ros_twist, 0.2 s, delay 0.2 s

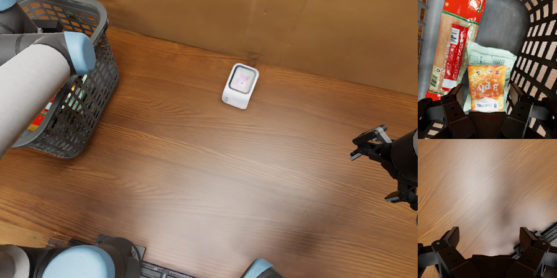R 325 -246 325, -3 1 -100, -67 -74 1, 85. L 430 524 166, 0 0 -100, 24 -97 0, 66. Camera 141 24 820, 33 9 -94, 26 -97 0

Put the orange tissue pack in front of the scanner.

right_twist: {linear: {x: 0.000, y: 0.000, z: 0.000}, angular: {x: 0.00, y: 0.00, z: 0.00}}
right_gripper: {position: 0.085}
left_twist: {linear: {x: -0.002, y: 0.000, z: 0.000}, angular: {x: 0.00, y: 0.00, z: 0.00}}
left_gripper: {position: 0.066}
